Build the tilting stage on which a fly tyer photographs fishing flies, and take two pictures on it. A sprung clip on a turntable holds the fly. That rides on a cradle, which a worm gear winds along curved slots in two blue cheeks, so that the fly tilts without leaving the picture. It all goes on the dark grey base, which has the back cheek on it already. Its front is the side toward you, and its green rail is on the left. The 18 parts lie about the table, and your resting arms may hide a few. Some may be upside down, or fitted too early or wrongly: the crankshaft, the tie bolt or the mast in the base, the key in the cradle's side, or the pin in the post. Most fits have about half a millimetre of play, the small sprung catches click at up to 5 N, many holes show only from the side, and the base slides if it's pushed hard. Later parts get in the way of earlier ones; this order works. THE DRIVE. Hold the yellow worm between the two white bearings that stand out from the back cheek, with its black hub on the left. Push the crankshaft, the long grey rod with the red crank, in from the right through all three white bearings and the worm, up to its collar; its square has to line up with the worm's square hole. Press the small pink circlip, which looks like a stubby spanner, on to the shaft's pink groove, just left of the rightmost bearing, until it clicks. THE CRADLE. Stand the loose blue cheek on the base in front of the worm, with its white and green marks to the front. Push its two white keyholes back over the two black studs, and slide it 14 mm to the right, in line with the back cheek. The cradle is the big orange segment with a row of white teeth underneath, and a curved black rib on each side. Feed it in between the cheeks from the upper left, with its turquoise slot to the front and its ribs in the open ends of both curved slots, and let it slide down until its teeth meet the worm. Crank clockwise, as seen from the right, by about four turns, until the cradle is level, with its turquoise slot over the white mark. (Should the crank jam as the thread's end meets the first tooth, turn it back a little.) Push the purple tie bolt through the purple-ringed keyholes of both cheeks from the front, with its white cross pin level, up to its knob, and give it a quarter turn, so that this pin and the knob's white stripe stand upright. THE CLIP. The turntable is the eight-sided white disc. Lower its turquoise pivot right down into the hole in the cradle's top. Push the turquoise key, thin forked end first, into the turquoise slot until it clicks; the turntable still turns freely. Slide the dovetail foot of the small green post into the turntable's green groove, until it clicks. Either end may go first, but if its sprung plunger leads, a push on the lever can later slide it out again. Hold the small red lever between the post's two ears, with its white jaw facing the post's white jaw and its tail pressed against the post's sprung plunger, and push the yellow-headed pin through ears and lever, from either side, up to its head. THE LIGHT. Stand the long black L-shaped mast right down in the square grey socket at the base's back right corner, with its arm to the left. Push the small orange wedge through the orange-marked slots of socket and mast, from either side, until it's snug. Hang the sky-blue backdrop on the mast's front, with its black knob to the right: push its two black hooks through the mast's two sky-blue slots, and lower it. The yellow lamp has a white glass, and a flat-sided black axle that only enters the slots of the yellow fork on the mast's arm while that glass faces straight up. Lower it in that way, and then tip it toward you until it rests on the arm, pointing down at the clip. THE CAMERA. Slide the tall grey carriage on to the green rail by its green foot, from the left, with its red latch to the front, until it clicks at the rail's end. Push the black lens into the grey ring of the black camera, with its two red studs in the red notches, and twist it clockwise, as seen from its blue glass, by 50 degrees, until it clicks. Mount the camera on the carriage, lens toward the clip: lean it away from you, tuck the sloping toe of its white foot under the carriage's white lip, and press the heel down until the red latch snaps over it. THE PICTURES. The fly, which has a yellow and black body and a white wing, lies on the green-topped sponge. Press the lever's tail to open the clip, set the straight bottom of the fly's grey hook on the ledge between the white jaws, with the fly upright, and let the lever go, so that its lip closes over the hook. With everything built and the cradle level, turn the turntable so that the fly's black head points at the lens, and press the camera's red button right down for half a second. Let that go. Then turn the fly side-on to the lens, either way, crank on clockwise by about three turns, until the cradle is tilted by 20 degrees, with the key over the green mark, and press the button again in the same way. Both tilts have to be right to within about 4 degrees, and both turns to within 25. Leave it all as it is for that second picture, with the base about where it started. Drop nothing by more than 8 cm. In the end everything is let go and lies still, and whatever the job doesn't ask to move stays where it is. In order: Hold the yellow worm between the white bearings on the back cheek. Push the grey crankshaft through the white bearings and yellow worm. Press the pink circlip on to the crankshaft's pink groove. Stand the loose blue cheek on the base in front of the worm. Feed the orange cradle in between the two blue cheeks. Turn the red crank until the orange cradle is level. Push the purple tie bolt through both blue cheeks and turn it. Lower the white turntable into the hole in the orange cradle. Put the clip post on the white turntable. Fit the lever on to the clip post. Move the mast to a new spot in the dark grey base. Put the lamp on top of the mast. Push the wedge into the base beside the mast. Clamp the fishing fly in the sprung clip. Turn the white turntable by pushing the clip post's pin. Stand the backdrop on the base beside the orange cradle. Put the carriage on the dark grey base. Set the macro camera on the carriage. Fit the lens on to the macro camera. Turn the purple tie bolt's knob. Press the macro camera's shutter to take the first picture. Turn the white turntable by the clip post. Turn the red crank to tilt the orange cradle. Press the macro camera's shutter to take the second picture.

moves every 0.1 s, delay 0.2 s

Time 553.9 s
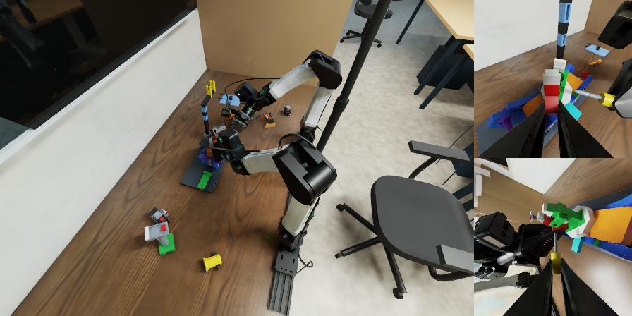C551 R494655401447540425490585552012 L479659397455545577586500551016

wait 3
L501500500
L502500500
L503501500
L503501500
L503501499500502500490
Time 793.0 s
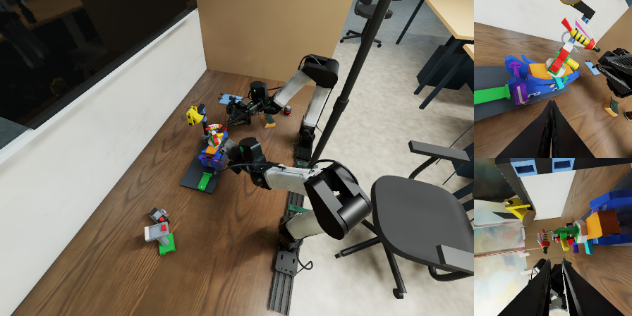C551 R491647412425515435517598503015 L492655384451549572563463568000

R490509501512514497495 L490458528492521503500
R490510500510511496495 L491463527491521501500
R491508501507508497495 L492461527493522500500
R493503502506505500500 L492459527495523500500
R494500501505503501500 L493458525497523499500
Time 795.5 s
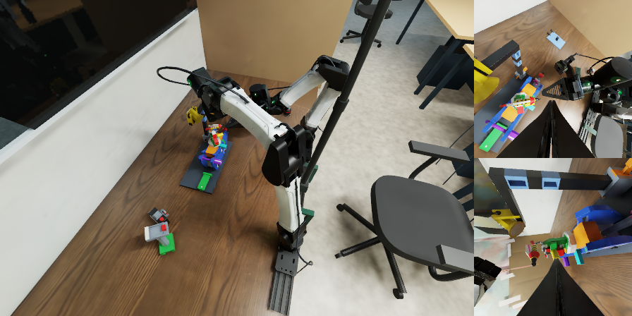C551 R488651412417528452525596514000 L487623407509570570590464525000

hold
hold
hold
R495502497
R489503494
R484504491
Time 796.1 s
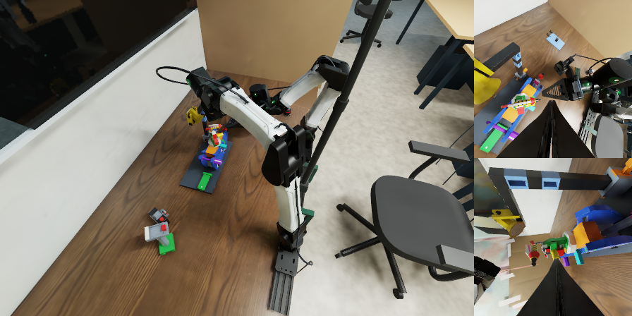C551 R488651411417529452525596514000 L487623407509570571590464524000

R482502491
R485501493
R487501493
R493499494
R498499493
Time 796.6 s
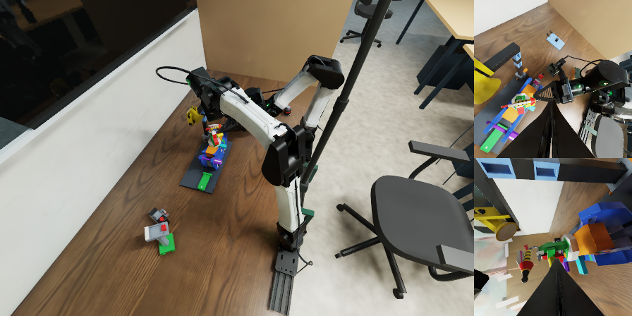C551 R482654407418529451525596515000 L487623407509570571590464524000

R501498494499505500500
R503498493498508500500
R504498494498511500500
R506499495498514500500
R506499496499515500500
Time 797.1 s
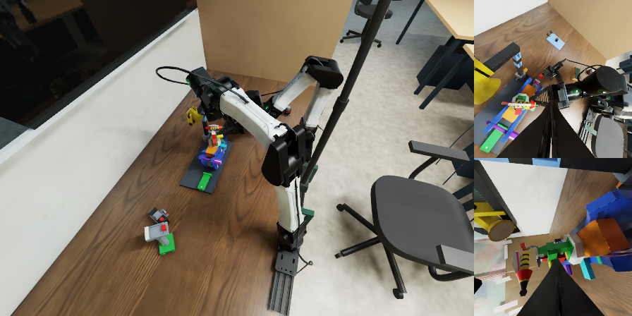C551 R481654403416529455526596514000 L487623407509570571590464524000

R506499497499516500500
R504499499498517501500
R504499500498517501500
R503500501498518500500
R502500502498518500500
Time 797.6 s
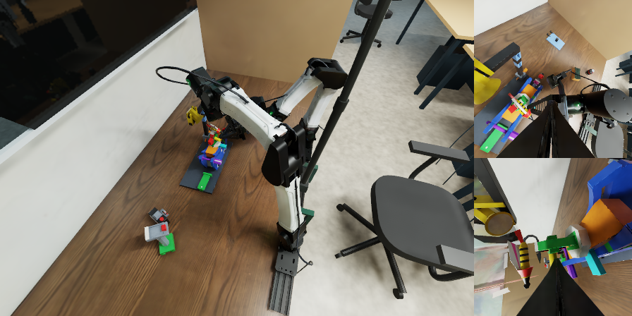C551 R481653399410529467527596510000 L487623407509570571590464524000

R501499503498518501500
R500499503498518501500
R497499503498518501500
R495500503499518500500
R492497504499518501500
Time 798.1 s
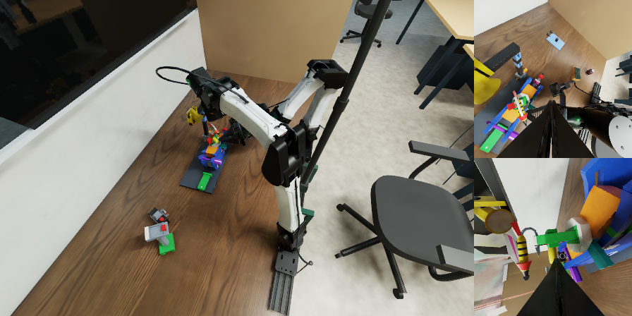C551 R481654395406530483529596505000 L487623407509570571590464524000

R492497504498518501500
R493498505498517501500
R493500505499517501500
R493500506499516501500
R494500506499515500500
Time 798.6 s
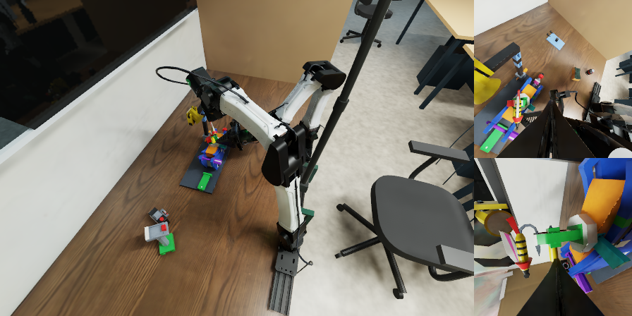C551 R478653394404529499529596500000 L487623407509570571590464524000

R495500507499514500500
R495499506498513501500
R495500506498512501500
R496500505499511501500
R497500505499510501500
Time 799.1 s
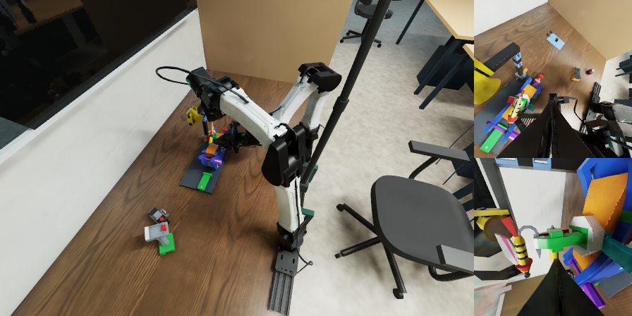C551 R474653394405529513529596496000 L487623407509570571590464524000

R498500505499509500500
R498501505499508500500
R498500504499508501500
R499501504499506501500
R500501503499505500500
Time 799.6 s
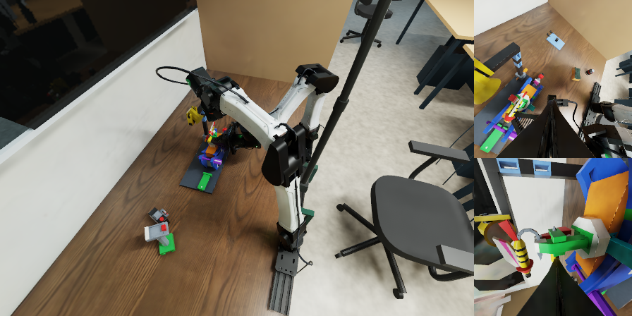C551 R473653395407529521528596493000 L487623407509570571590464524000

R505501502499503500500
R508501500
R514499499
R518498499
R520497501
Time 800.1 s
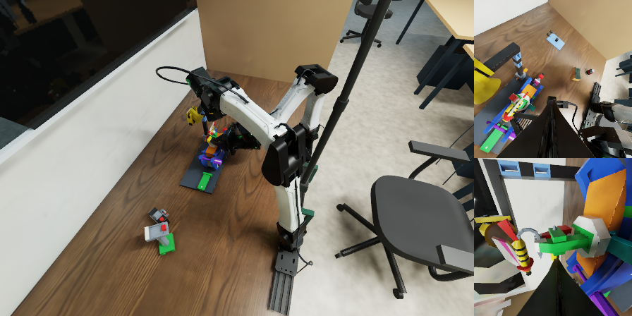C551 R473653394407529522528596493000 L487623407509570571590464524000

R518495503499503501500
R516496504499503501500
R516497505500503501500
R516497504
R516497504
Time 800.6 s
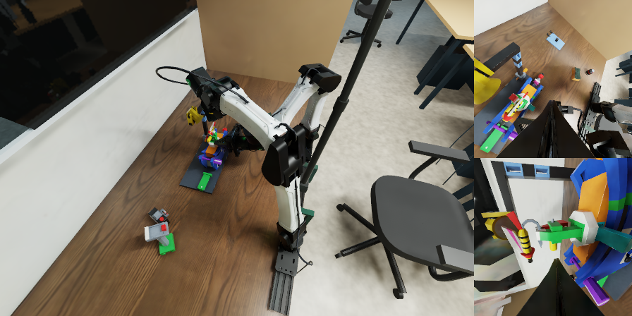C551 R477652392407529523528596493000 L487623407509570571590464524000

R515497504
R513498506
R510499506
R509500507
R508500506
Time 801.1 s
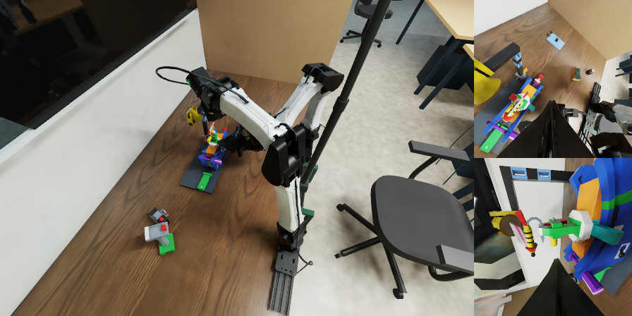C551 R480651392407529523528596493000 L487623407509570571590464524000

R508500506
R508500506
R506499504
R503499502
R502500501
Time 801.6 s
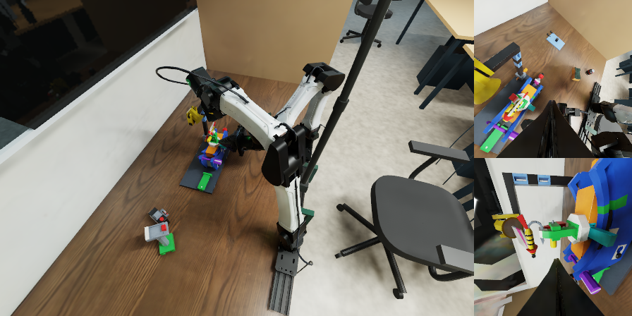C551 R482651393407528524527596493000 L487623407509570571590464524000

hold
hold
hold
hold
R501502513503499498500
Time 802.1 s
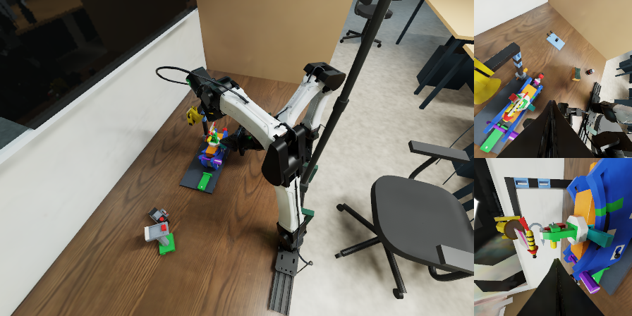C551 R482651393407528525527596492000 L487623407509570571590464524000

R502504526506499496500
R503505536511497494500
R502506542514496493500
R502507539515494492500
R502505538516492492507
R501504537517491491507
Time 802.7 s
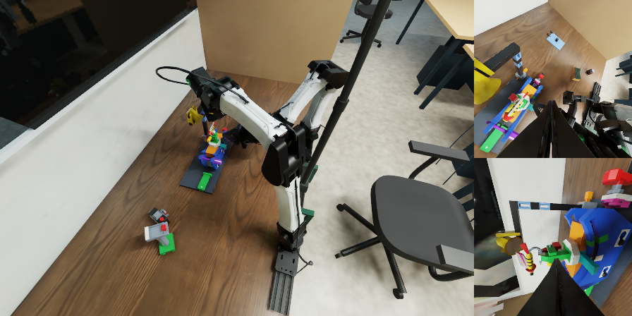C551 R485653408410532529534594502000 L487623407509570571590464524000

R501503533516490492507
R501504532517489491507
R503506534518489490506
R502505531517489491500
R503507531517488490505
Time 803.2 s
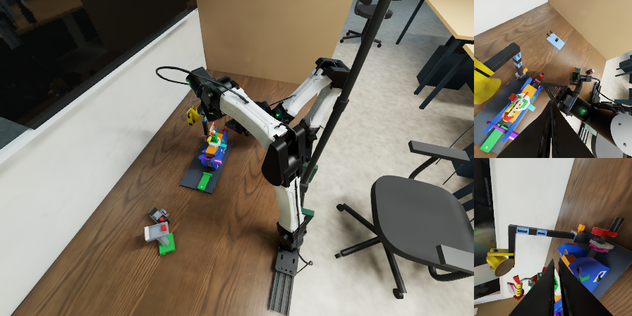C551 R487655425412535531542588520009 L487623407509570571590464524000

R504508532517488490505
R504507531516488490500
R504507530516488490505
R504506532516487491505
R505506532516487491500
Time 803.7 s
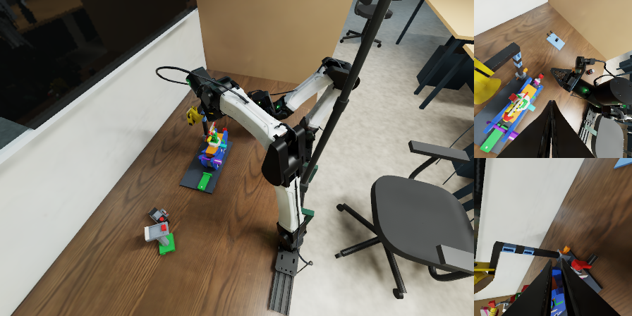C551 R490657441414540533551577538016 L487623407509570571590464524000

R506508532516487491505
R505509532516486491505
R505510533515486490500
R504512534515485490505
R502508534515485491505
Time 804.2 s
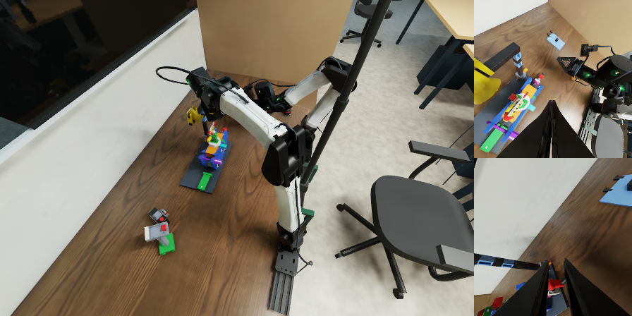C551 R495660458417544535556563554022 L487623407509570571590464524000

R500503536516485493500
R496499524512486496500
R497501525512487496505
R499502530512487495505
R502505540513487494500
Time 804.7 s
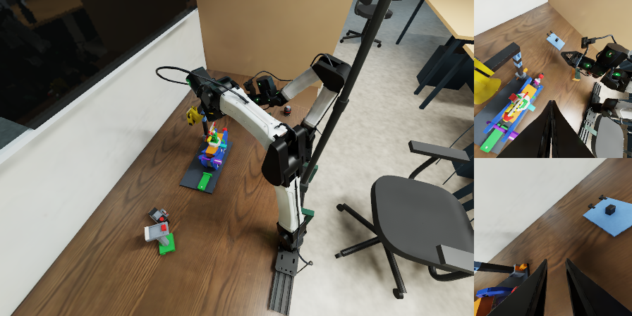C551 R499665471419548533556548568029 L487623407509570571590464524000

R499501529511489496500
R499502528511488497500
R500504531511487496500
R503508541512487495500
R500505529511489497500
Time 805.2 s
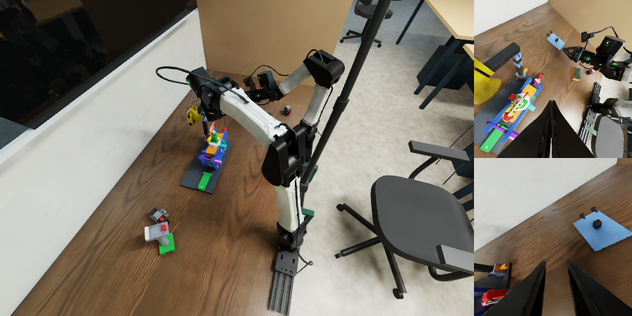C551 R502669485421551533554534577031 L487623407509570571590464524000

R499505529511488498500
R500507533512487498500
R502511543513487497500
R501509530510489498500
R498510528511488498500
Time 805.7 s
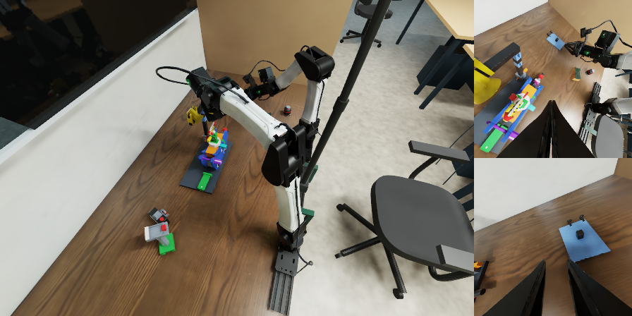C551 R504673499421553532548521585031 L487623407509570571590464525000

R496512530512487498500
R497516535512488497500
R499513525509490498500
R494511518508490499500
R490510514508490500500
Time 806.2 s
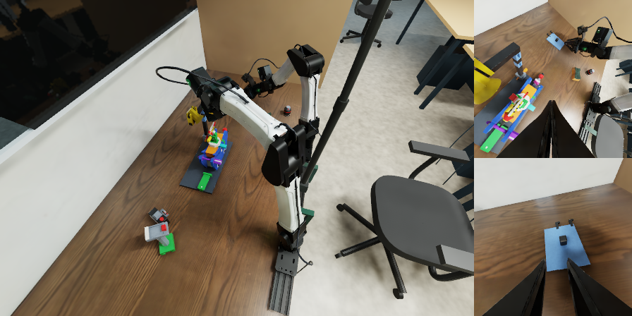C551 R504679510422554530540508591031 L487623407509570571590464525000

R489512514507491500500
R491512511505492501500
R490509509504494502500
R489505508503495502500
R489505507502496502500
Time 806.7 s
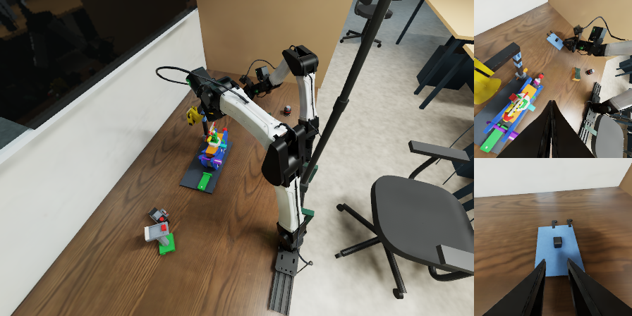C551 R502684513421554529534500594031 L487623407509570571590464525000

R489505507502496502500
R488507505502496502500
R488507505502496502500
R490506504501496502500
R492504504501497502500
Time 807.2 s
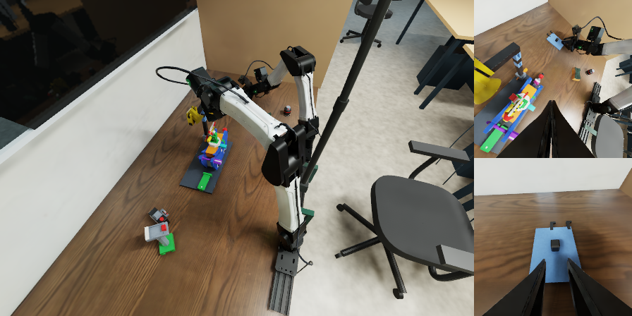C551 R500685515421553529533499594031 L487623407509570571590464525000

R493503504501497502500
R494502503501497502500
R494503503501497502500
R494503503501497502500
R495503501500497501500
R496501499
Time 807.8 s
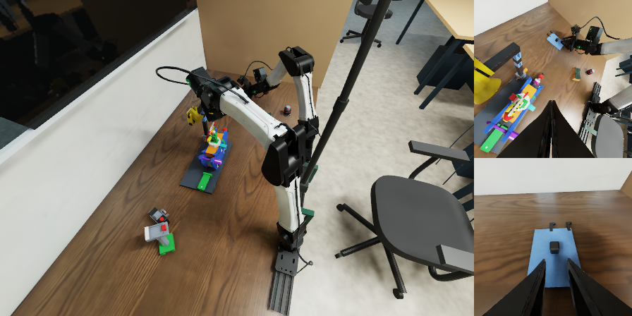C551 R499686516420553529533498594031 L487623407509570571590464525000

R497499499
hold
hold
hold
hold
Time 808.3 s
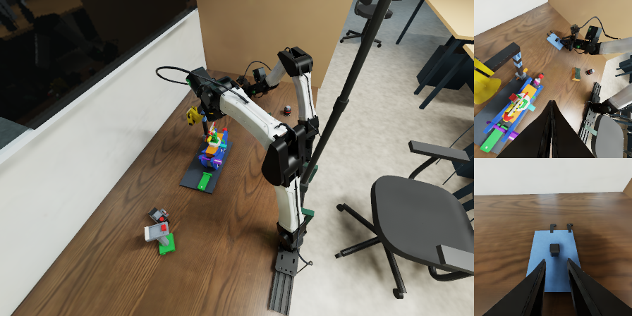C551 R498686516419552527531499595031 L487623407509570571590464525000

hold
R496503500
R491506500
R488509502
R487509504500500500500
R488507507
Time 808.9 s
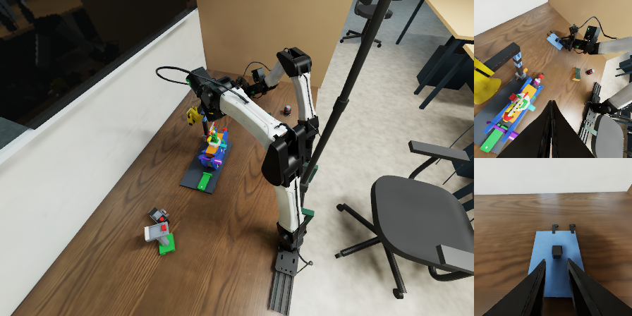C551 R495688515418552525529499596031 L487623407509570571590464525000

R488506508
R490505508500503500500
R492505507500504500500
R494504507500504500500
R495504507500504500500
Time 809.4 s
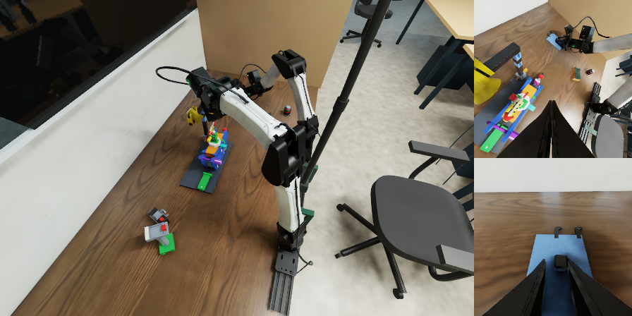C551 R489690516418552523526499596031 L487623407509570571590464525000

R498503507500504500500
R500502507500504500500
R501500506500504500500
R501500506500504500500
R502500506500504499500
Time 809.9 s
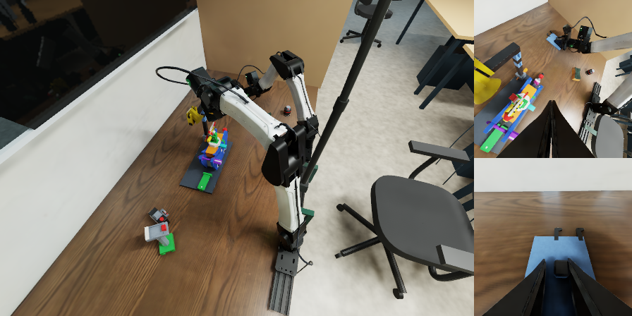C551 R488692517418552524527499596031 L487623407509570571590464525000

R502500505500504499492
R501500504500503500492
R501500503
hold
hold
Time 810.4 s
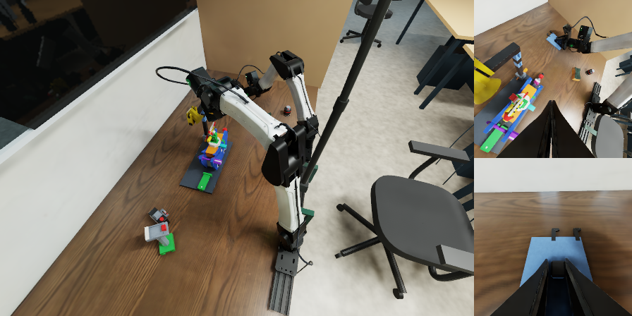C551 R488691518418551526529498596024 L487623407509570571590464525000

hold
R501501500500500500483
R501500500500500500483
R500501500500500500490
R500501499500500500490
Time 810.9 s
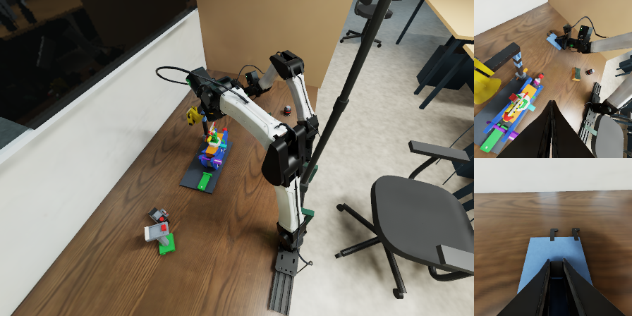C551 R488691518419552526530498595018 L487623407509570571590464525000

R501501500500500500490
R501493499
R501486499
R501476499
R501466499
R500463500
R498460503503500502490
R497462505505500503490
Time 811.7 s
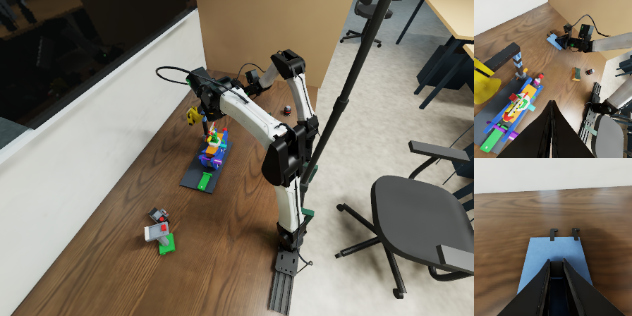C551 R489690517420555524530502595018 L487623407509570571590464525000

R496464506505500504490
R496468505505499504490
R497471504505499503490
R497471504505499503490
R497471504505499503490
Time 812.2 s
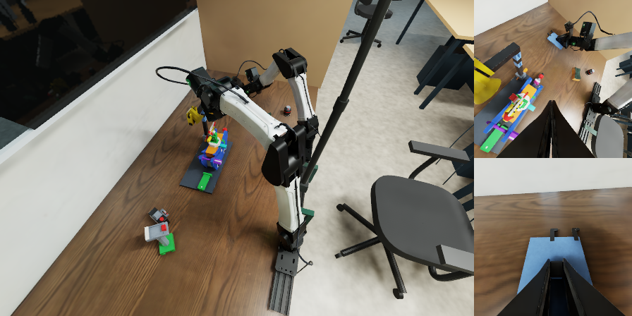C551 R489688517420555524530502595018 L487623407509570571590464525000

R496473505505499503490
R498483503503499502490
R500495500
R501503498
R501503498
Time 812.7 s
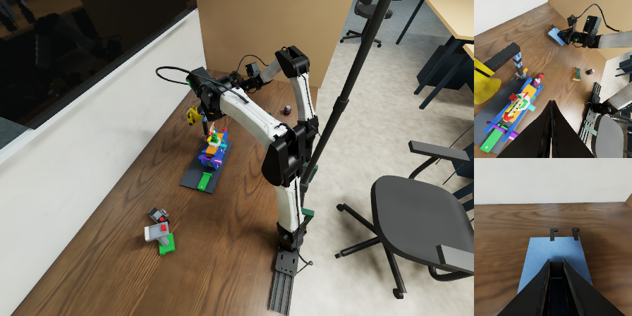C551 R488680518419552527530499595018 L487623407509570571590464525000

R501503499
R501503499
R501503499
R500503499
R500503499
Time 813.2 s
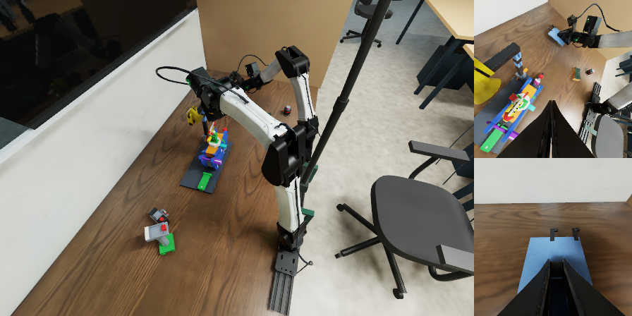C551 R488680518419552526530498596018 L487623407509570571590464525000

R500503499
R501503499
R501503500
R500498489497501502490
R500492478495501504490
R501487465490503506490
R497479457487503509490
R495478459487503510490
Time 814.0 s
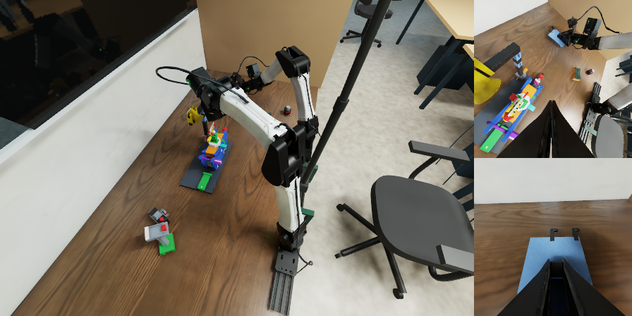C551 R489680514418552525531502595018 L487623407509570571590464525000

R497481459484503510490
R500485457481503509490
R500488462482503508490
R499485461482503509490
R500485459481503509490
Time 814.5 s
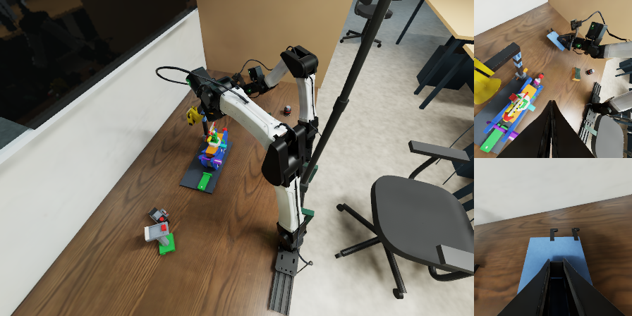C551 R488672498413545520532521593018 L487623407509570571590464525000

R500488464482502507490
R501487463481502507490
R502486461481502508490
R502488463483502507490
R502488462481501507490
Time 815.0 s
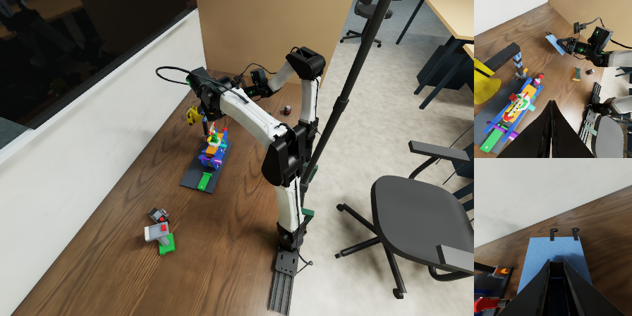C551 R488666484409538514530541586018 L487623407509570571590464525000

R504488461480501507490
R504490465482501506490
R504489463481501506490
R505489461480501505490
R504491465481501504490
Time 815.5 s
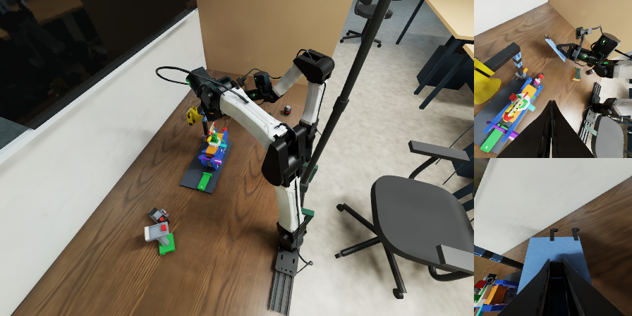C551 R489660469405531507525559577018 L487623407509570571590464525000

R505489466481501505490
R506489465480501505490
R506492468482501503490
R505491468481501503490
R505490466480502503490
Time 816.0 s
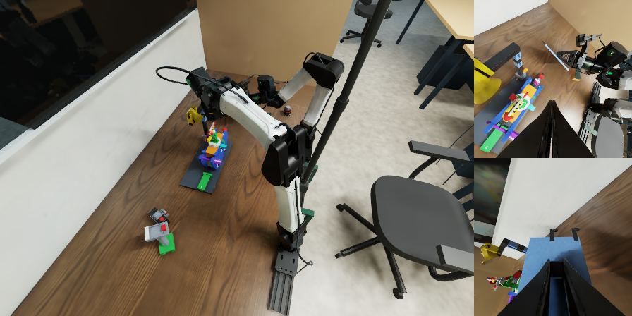C551 R491653453403524496516576563018 L487623407509570571590464525000

R505493471482502503490
R505492472480502503490
R505492471478502502490
R504494476481502501490
R503492476480502502490
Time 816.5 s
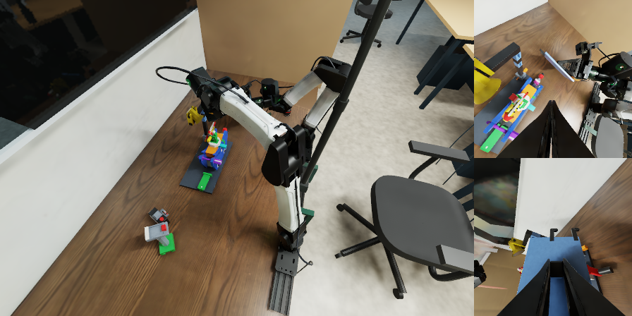C551 R492648438402518486510588546018 L487623407509570571590464525000

R502493475479501501490
R502497481482502500490
R498495484481501500490
R495496486481501500490
R496498488483501500490
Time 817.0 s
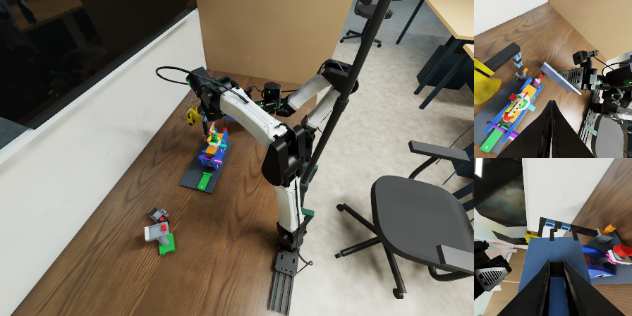C551 R493643427403511479505596527018 L487623407509570571590464525000

R491503494484501499490
R488506498484501498490
R489508500487501496490
R489503503490501498490
R488497505493502500490
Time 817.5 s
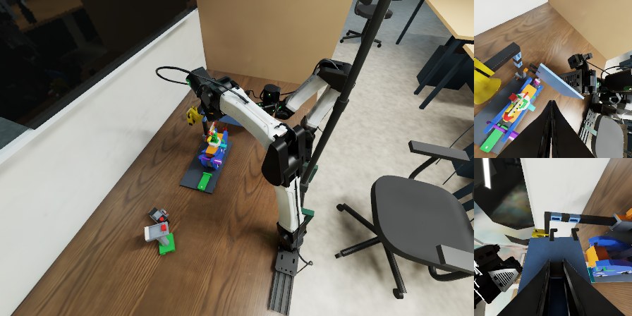C551 R490642423404506474504600509018 L487623407509570571590464525000

R487498505494501500490
R487499506495502500490
R487499506497502500490
R488499506498502500490
R490499506
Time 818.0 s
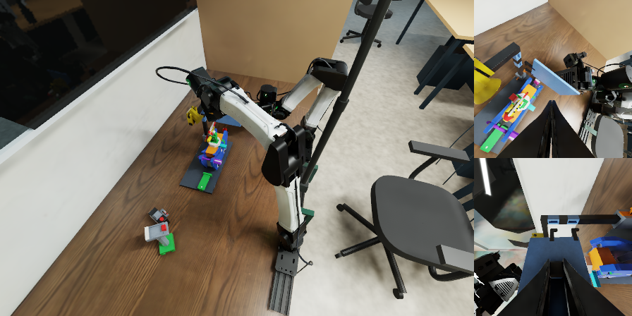C551 R487642424404505474504600504018 L487623407509570571590464525000

R493500505
R495500504
R496499504
R496499504
R496499504
